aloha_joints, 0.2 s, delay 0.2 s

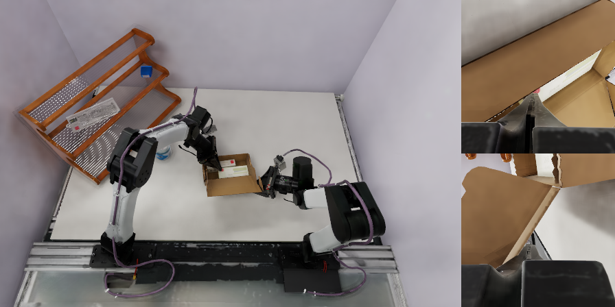R joints 10 86 17 33 -57 59, 223 -106 77, 31 90 -32, -9 -30 -95, 0. L joints -28 124 89 -40 34 -38, 321 1 42, -9 -60 -80, 12 -80 59, 0. Camera -184 1 969, 52 -4 -85, 0 -100 5
[-0.491, 2.168, 1.552, -0.706, 0.589, -0.665, 0.00, 0.167, 1.502, 0.301, 0.580, -0.986, 1.026, 0.00]

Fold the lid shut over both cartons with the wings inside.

[-0.494, 2.177, 1.558, -0.721, 0.553, -0.658, 0.00, 0.217, 1.288, 0.310, 0.430, -0.805, 1.175, 0.00]
